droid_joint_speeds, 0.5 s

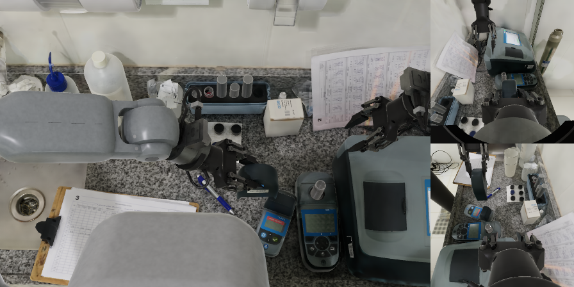R joints 88 35 -144 85 62 9 -70, 448 -345 186, 0 48 -88, 100 -1 -1, 54. L joints 125 65 -89 -112 -95 21 10, 354 -154 199, 1 -71 -71, -100 -2 1, 41. Camera -6 -72 1183, 40 1 -92, 2 -100 0

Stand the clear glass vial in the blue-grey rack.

[0.14, -0.21, -0.11, 0.31, -0.31, 0.09, 0.08, 0.39, 0.00, 0.00, 0.00, 0.00, 0.00, 0.00, 0.00, 0.64]
